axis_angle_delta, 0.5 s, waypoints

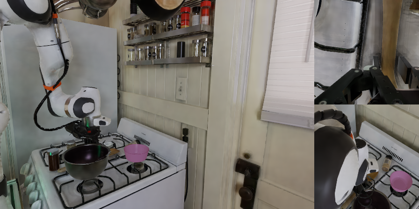R 386 190 38, 0 -1 -100, -11 99 -1, 31. Camera 77 -646 463, 64 75 -18, 76 -64 2

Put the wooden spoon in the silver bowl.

position: 0.1 -0.1 0.0; rotation: 0.00 -0.18 -0.98 0.1; gripper: 0.0
